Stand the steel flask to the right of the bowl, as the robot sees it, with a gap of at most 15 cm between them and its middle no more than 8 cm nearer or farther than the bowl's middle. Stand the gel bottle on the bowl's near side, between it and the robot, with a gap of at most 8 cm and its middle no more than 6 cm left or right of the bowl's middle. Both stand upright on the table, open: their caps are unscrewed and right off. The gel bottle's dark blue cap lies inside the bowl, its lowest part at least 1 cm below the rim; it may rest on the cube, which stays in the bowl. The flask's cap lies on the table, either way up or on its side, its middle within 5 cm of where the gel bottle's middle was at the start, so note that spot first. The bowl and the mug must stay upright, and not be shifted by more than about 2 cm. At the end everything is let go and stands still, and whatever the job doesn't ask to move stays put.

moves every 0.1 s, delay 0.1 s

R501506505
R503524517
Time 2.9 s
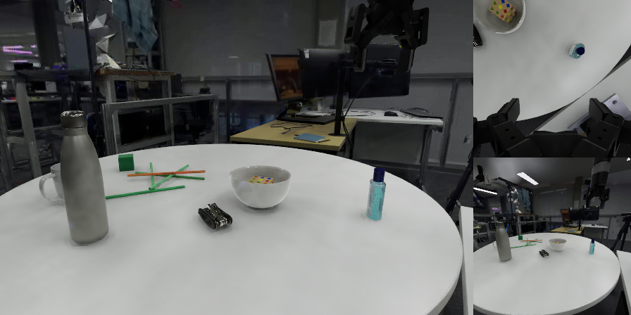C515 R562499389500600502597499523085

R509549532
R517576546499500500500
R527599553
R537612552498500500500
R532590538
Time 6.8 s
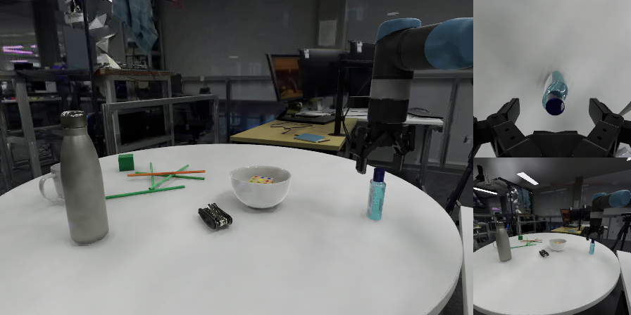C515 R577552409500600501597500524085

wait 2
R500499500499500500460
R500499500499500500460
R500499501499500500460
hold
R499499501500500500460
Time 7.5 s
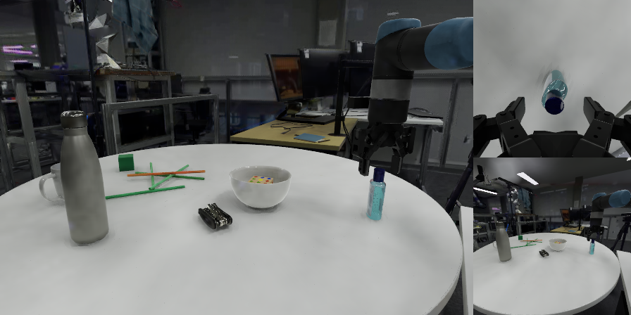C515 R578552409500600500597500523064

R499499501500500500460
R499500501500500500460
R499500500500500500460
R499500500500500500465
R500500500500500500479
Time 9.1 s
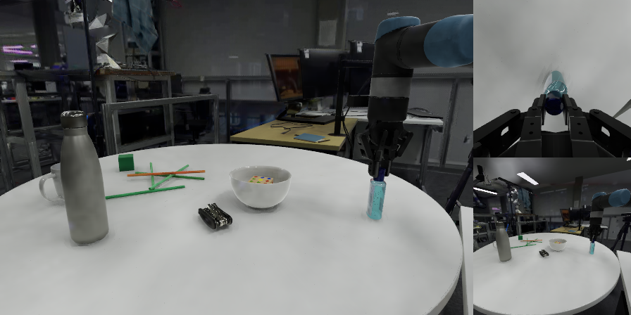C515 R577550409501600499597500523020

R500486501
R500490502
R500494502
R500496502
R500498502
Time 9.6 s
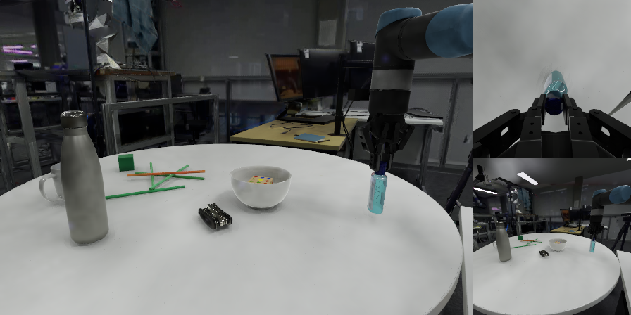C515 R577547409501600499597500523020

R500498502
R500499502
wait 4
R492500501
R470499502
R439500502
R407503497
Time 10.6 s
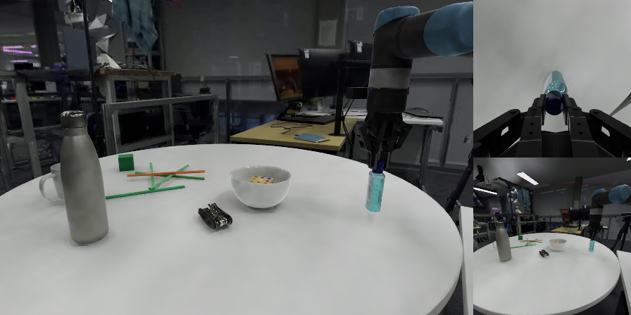C515 R575546409500600500597500523020

R383507488
R377511479
R394512476
R425511479
R454508485
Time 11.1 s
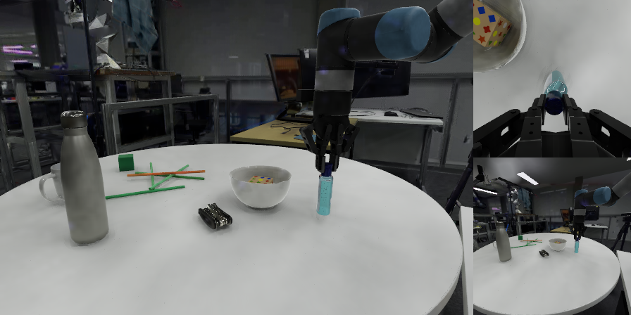C515 R545548406500600500597500523020

R475505491
R488503495
R494502497
R497501498
hold
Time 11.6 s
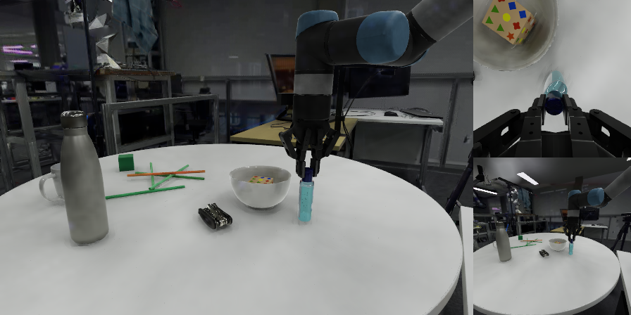C515 R536550403500600500597500523020

hold
R502500500
R502500501
R502500501
R502500501
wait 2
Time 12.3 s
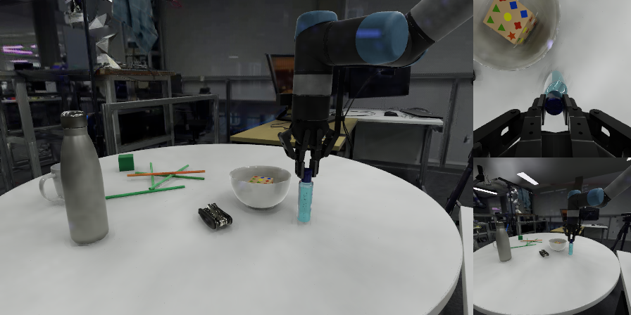C515 R535550403501600500597500523020

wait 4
R500501499
R500502499
R500503500
R500503500
R500504500
R500505500
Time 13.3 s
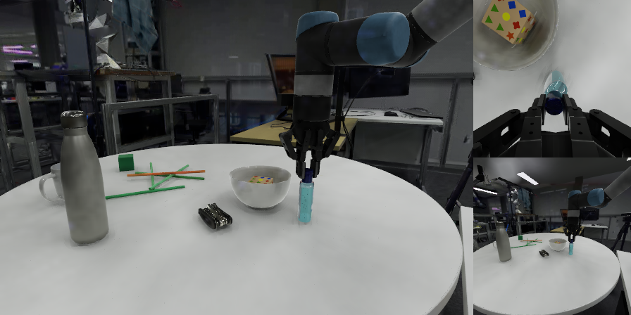C515 R536550403500600500597500523020

R500505500
R500506500
R500506500
R500506500
R500505499
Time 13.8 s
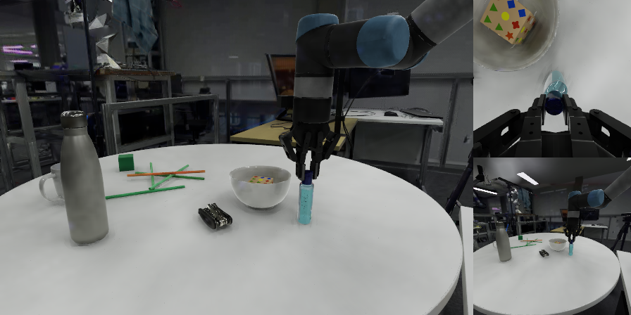C515 R536551403500600500597500523020

R500504499
R500503499
R500503500
R500503500
R500503499
R500502499
hold
R500502499
R500502499
R500502499
R500502499
R500502499
R500502499
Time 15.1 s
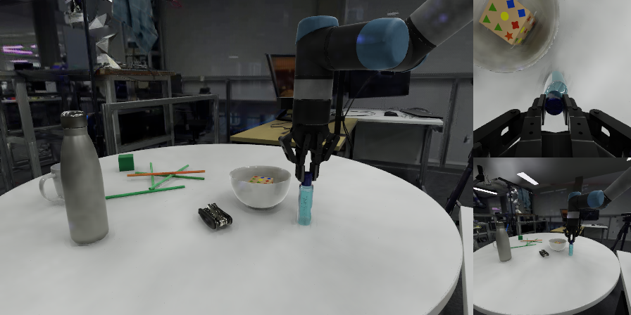C515 R536552404500600500597500523020

R500502499500480500490
R500502499500461500490
R500502499500443500490
R501502499500431500490
R501502498500424499490
R501502498499421499490
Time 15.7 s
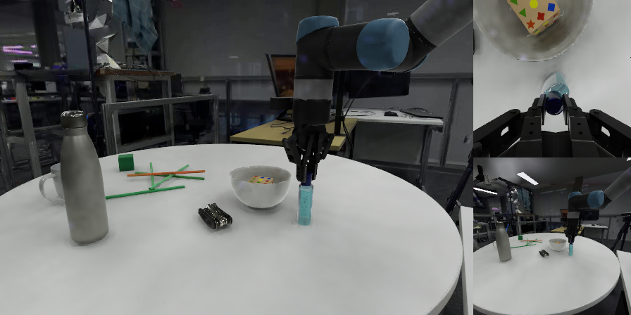C515 R535552404500600501580500560020

R501502498499420499490
R501502499499419499490
R501499499499439499490
R501497499499458499490
R501492499499476500490
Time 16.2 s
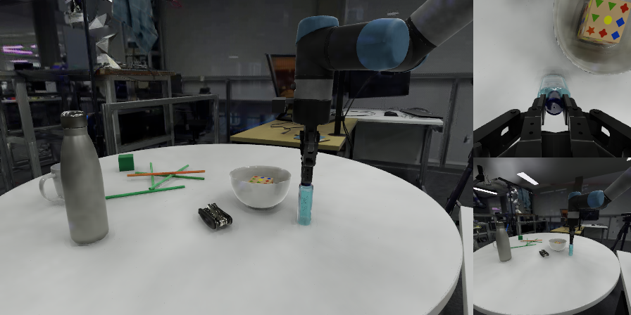C515 R535552404500600500513500599020

R501488499500488500490
R501483499500495500490
R500478500
R500475501
R499474501
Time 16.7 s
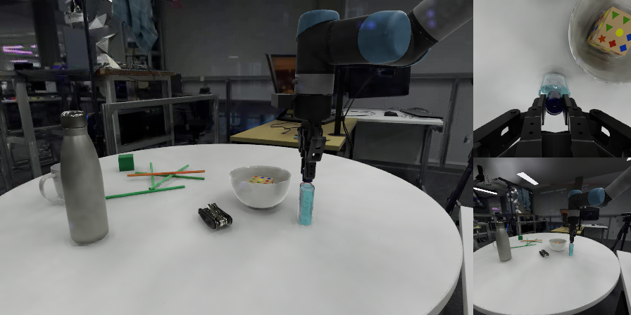C515 R536549403500600500498500600020

R499480501
R499485501
R499490501
R499493501
R499495502
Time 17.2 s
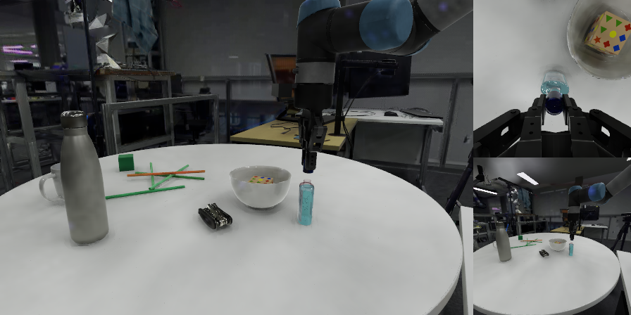C515 R536544403500600500498500600020

R499496502
R499497501
R499498501
hold
hold
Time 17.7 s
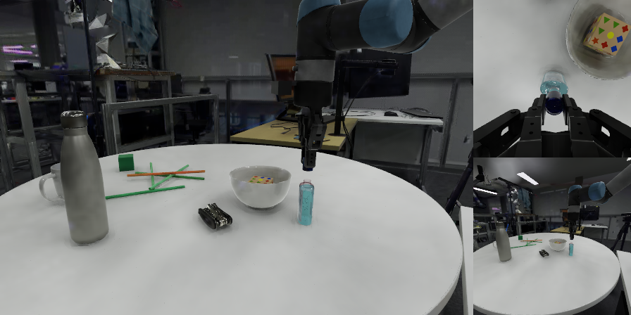C515 R536543403500600500498500600020

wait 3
R494502507
R477508525
R455518548
R436531568
R427541575
R435542566
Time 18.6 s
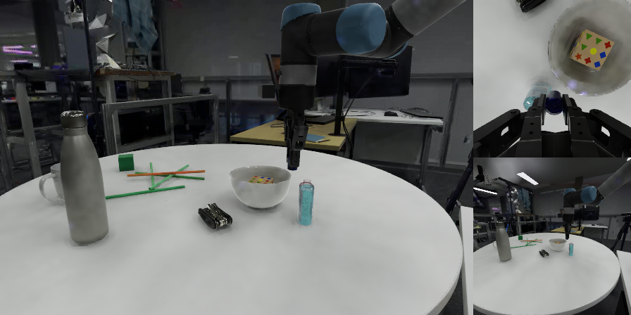C515 R527546413500600500498500600020

R453533547
R471523529
R485514515
R493508507
R497505503
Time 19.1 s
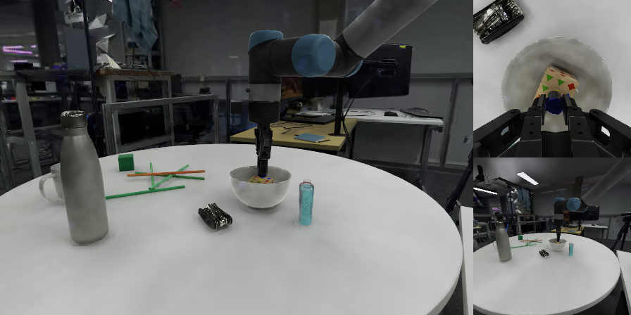C515 R513555426500600500498500600020

R499503501
hold
hold
hold
hold
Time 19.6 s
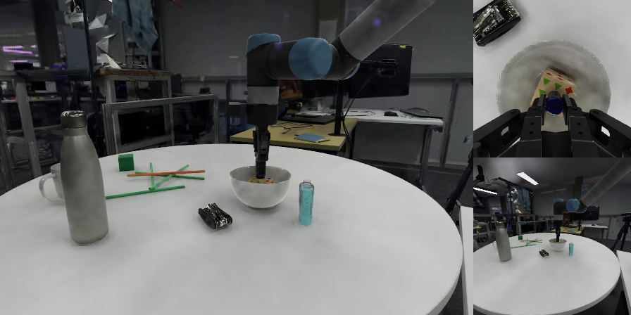C515 R513556427500600500498500600020

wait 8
R500501500
R500502500
R500503500
R500504500
R500505500
R500505501
R499506501
R499507501
R500506501
R500505500
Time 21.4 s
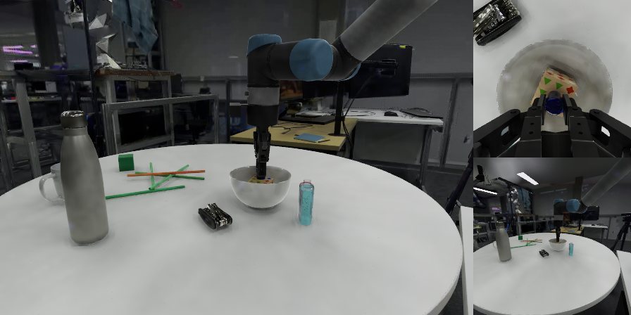C515 R513556427500600500498500600020

R500504500
R500503500
R500503500
R500503500
R500502500
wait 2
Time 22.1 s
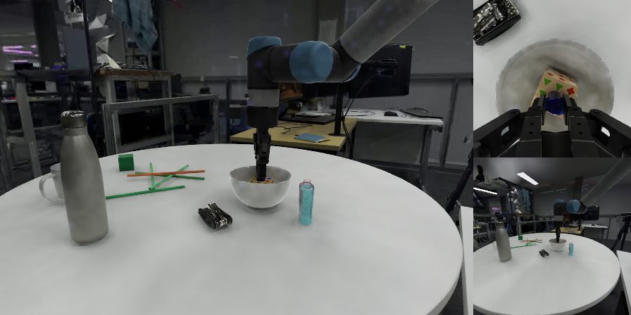C515 R513557427500600500498500600020

hold
hold
R500498500500500500540
R500496500500500500540
R500490500500500500540
R500484500500500500540
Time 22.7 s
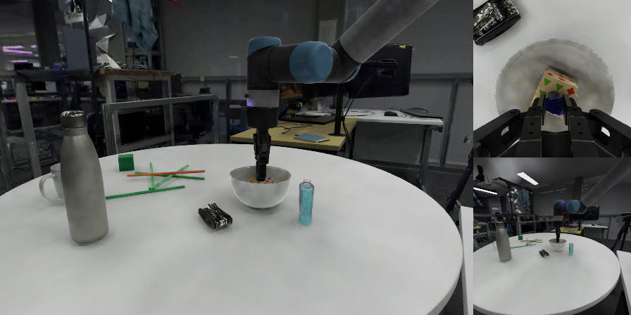C515 R513557427500600500498500600024

R499478501500500500540
R499474501500500500540
R499478502500500500526
R499483502501500500524
R499488502501500501518
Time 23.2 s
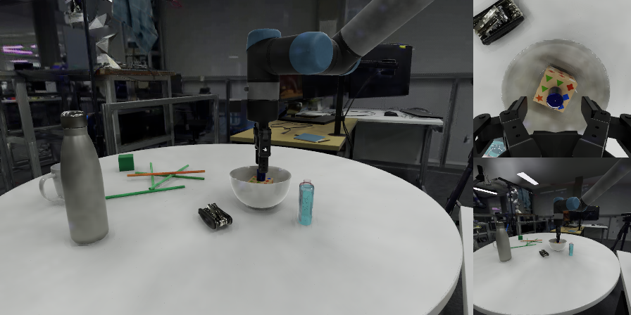C515 R513553426501600499498501600073

R499491502501500501505
R499493501
R499494501
R499495501
R499497501
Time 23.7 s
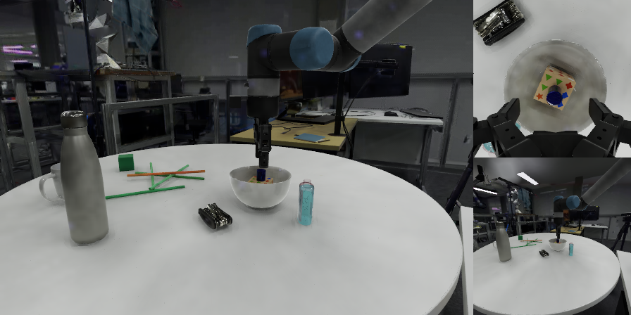C515 R513551426500600500498500600084

R499498501
hold
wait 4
R498500500
R491497502
R480493504
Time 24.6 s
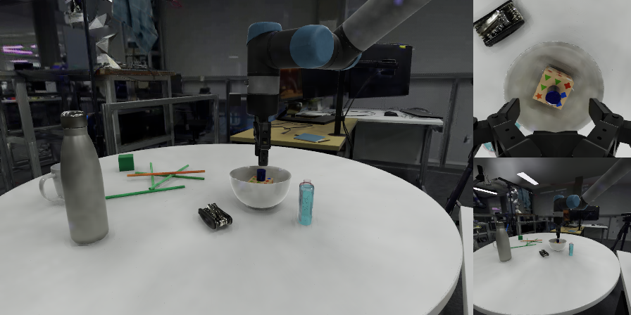C515 R512550427500600500498500600084

R466487506
R452481507
R438475507
R425470505
R414466501
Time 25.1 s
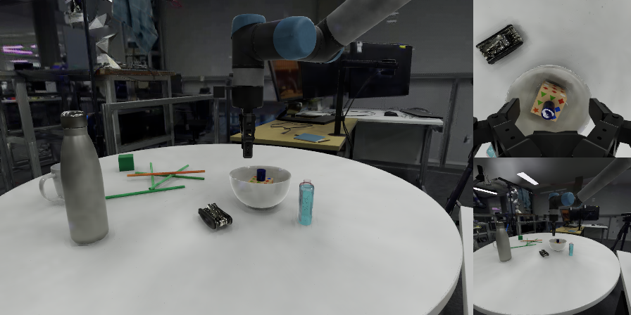C515 R502545429500600500498500600084

R406462495
R400459488
R396457479
R395456470
R397456460
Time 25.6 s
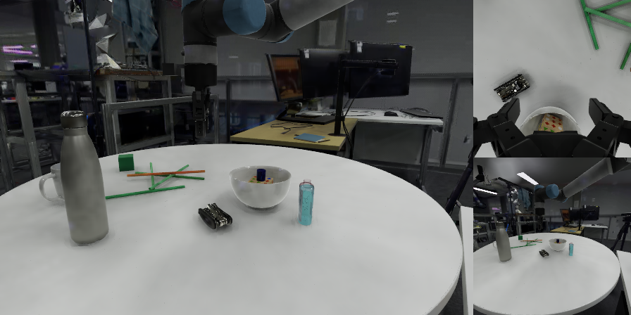C515 R473532428500600500498500600084

R401457451
R407459442
R414462435
R423465430
R433469428
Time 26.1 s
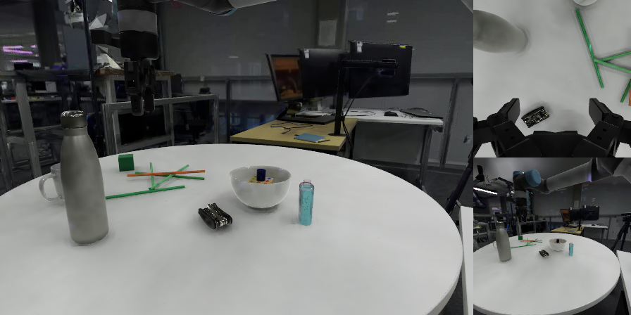C515 R444519413499600500498500600084

R443473428
R453477430
R462481435
R471486443
R479490453
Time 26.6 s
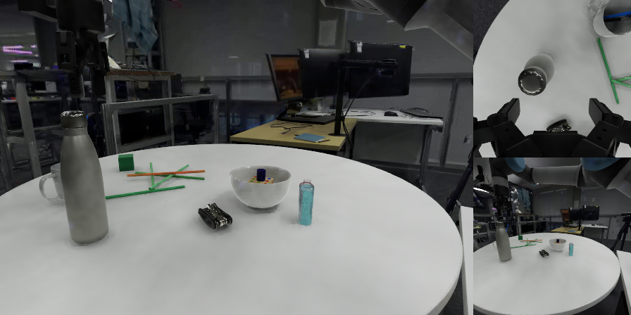C515 R427509393499600500498500600084

R486495465
R491498477
R495501486
R497503493
R498504496
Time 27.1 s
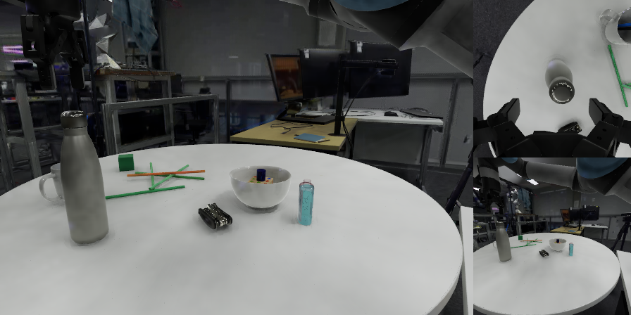C515 R423506383499600500498500600084

R499504498
R499505498
R499504499
R499503499
R500502500
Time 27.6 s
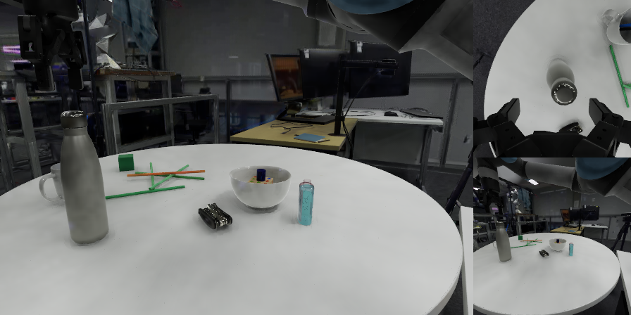C515 R423507382500600500498500600084

hold
hold
hold
R500506503
R500522509
R501536514
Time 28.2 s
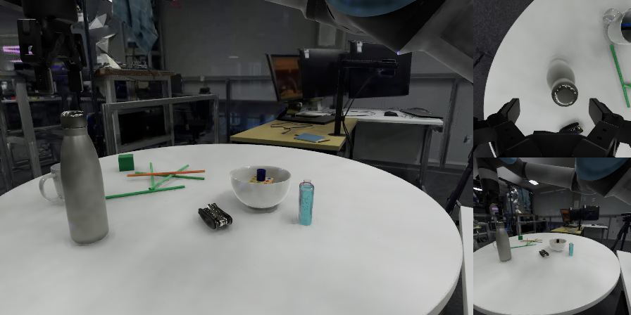C515 R423508382500600500498500600084

R503539516
R503530513
R503518509
R502508506
R502501504
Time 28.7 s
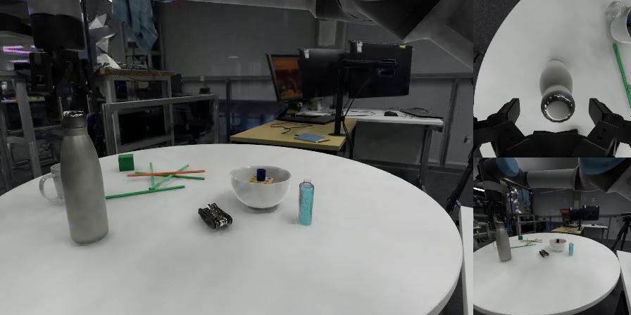C515 R423519385501600500498500600084

R501497503
R501496502
R501496501
R500496500
R500498500
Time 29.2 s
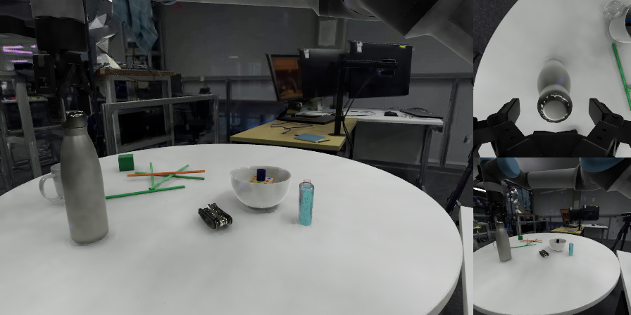C515 R423519386500600500498500600084

hold
hold
hold
R500500500500500500460
R500500500500500500460
R500501500500500500460
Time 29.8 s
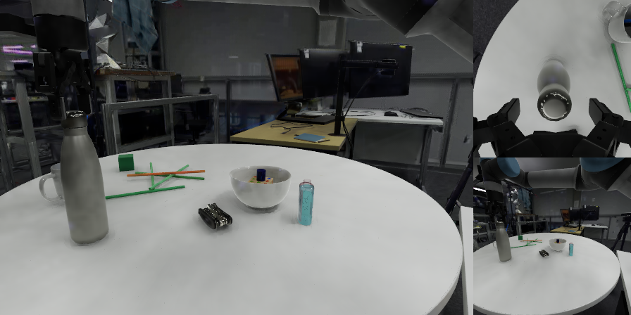C515 R424518386500600500498500600084

hold
R500501500500500500460
R500501500500500500460
R500501500500500500460
R500501500500500500460
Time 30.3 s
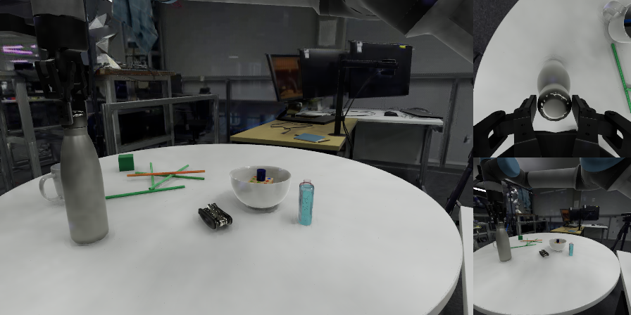C515 R423518386500600500498500600041

R500501499500500499461
R500501499500500499461
R500501499500500499461
hold
hold
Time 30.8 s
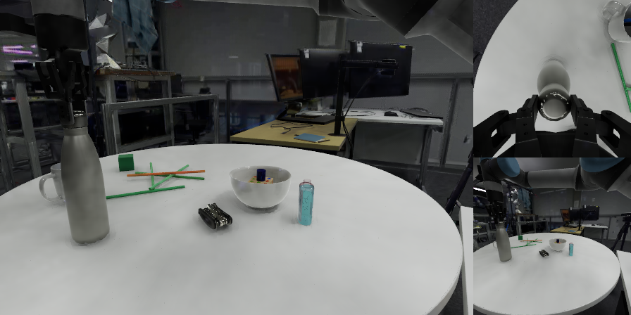C515 R424518386500600500498500600039

hold
hold
R499498500
R500495500
R500489500
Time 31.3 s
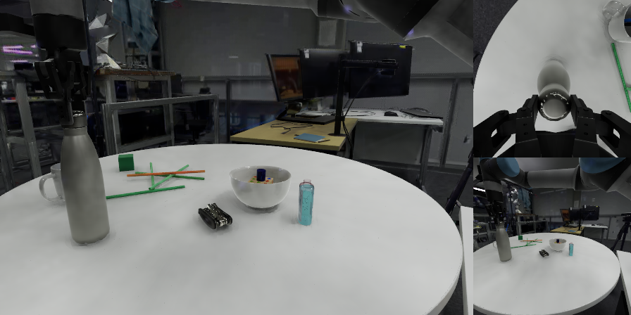C515 R423518386501600500498500600039

R500483500
R500481500
R500485500
R500489500
R500493500
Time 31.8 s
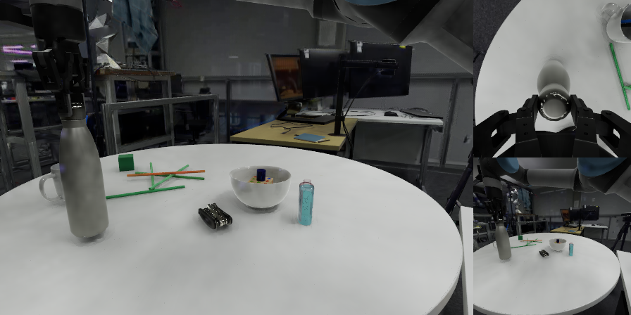C515 R423514386501600500498500600039

R500496500
R500498501
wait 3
R505496509
R518488530
R540477562
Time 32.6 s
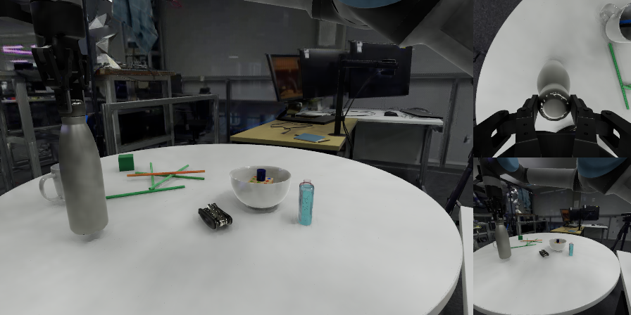C515 R424513387501600500498500600039

R569463595
R563467584
R589460601
R571469575
R599463590
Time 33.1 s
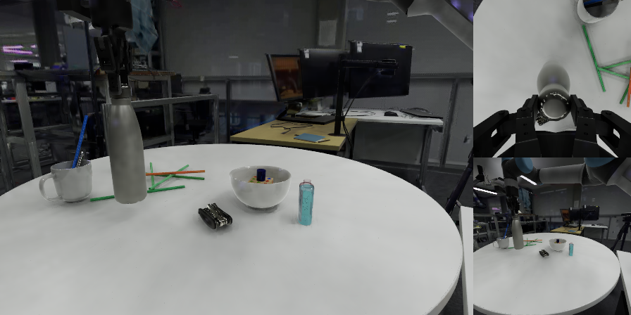C515 R440506410501600500498500600039

R579471568
R609466580
R587474560
R615471566
R590478548
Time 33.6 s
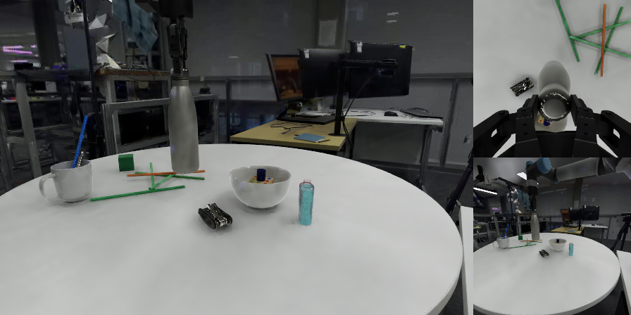C515 R467497434501600500498500600039

R615477550
R630479546
R607484534
R610487528
R599490519
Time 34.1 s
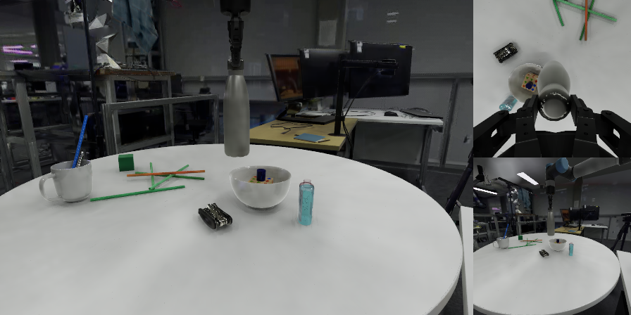C515 R500491449501600500498500600039

R582493512
R558495507
R536497503
R519498501
R510498500
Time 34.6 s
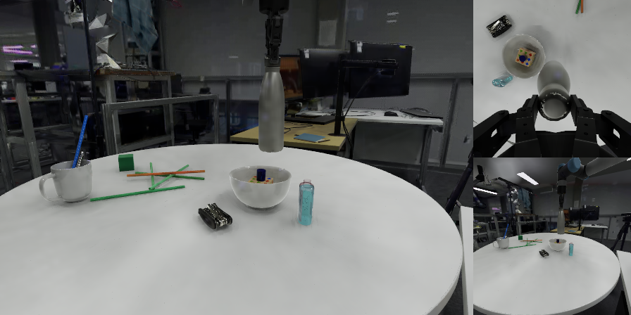C515 R522489453501600500498500600039

R505498499
R503498499
R502499499
hold
hold
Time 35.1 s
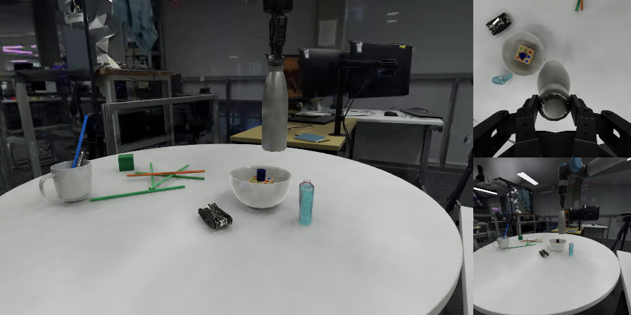C515 R524489453501600500498500600039

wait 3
R508518509
R530556526
R553593539
R549585534
R550583529
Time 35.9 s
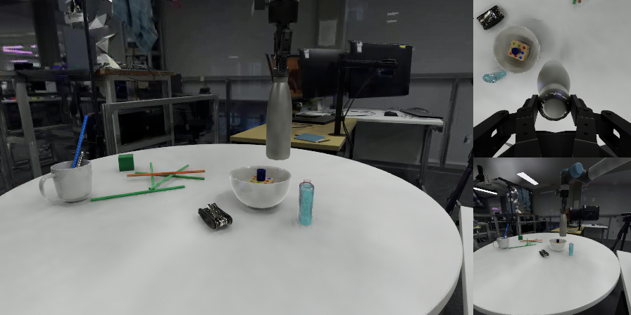C515 R529499458500600501498499600039

R535558518
R523538510
R513523505
R506513503
R503508501
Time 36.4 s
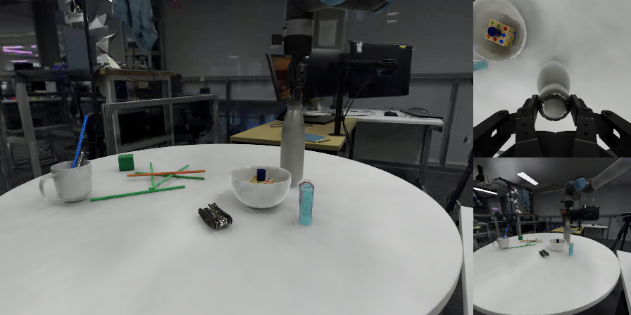C515 R539515464500600501498499600039

R501505501
R501504501
R500502500
hold
hold
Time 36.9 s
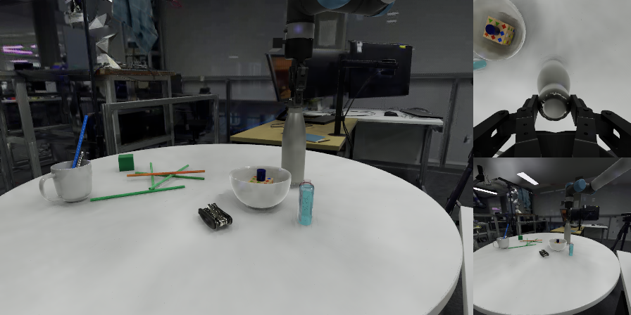C515 R540516464500600500498500600039

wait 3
R500500500
R500501500
R500502500
R500503500
R500504500
R499505500
R499505500
R499505500
R500505500
R500505500
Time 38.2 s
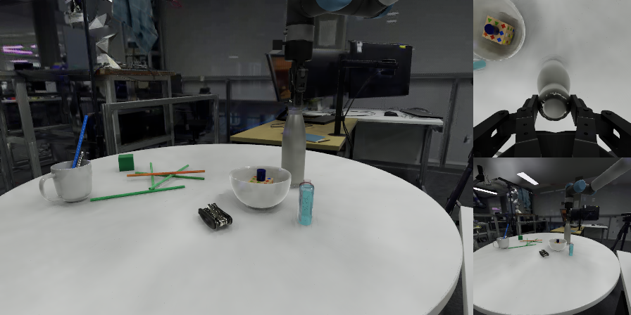C515 R540517464500600500498500600039

R500506500
R500505500
R500504500
R500504500
R500504499
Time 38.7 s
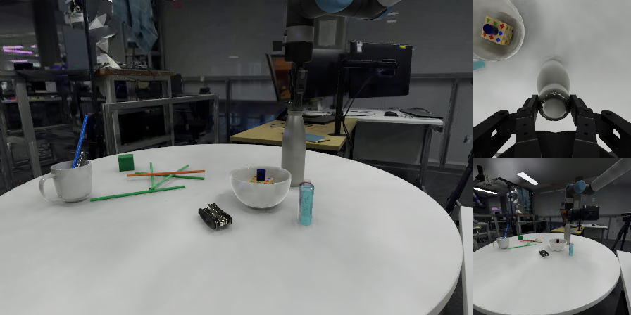C515 R540518464500600501498499600039

R500504499
R500504499
R500504499
R500504499
R500504499
R500504499
R500504499
R500504499
R500504499
R500504499
R500504499499477500490
R500504499499454500490
R500504499499432500490
R500504499499418500490
R500504499499410500490
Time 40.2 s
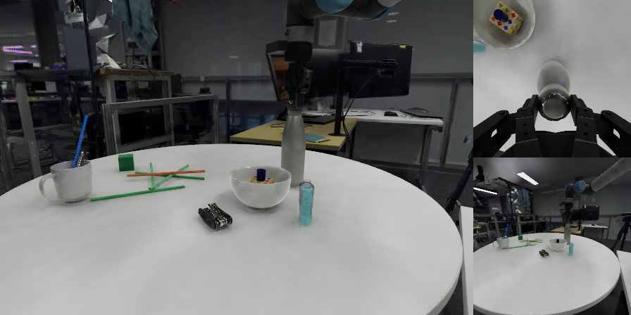C515 R540518464500600501467499595039

R501504499499407500490
R501504499499404500490
R501504499499401500490
R501501499499421500490
R500499498499442500490
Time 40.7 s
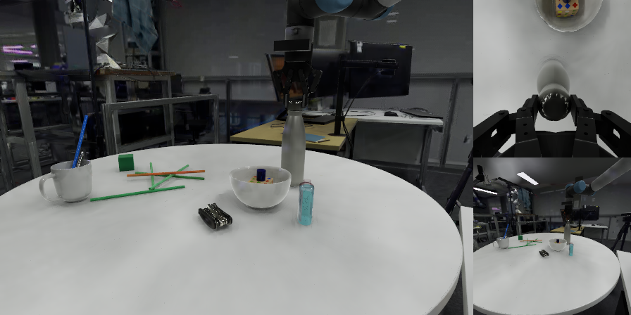C515 R540518464500600501406500535039

R500494498499462500490
R500490499500479500490
R500484500500490500490
R500479500500495500490
R500481500
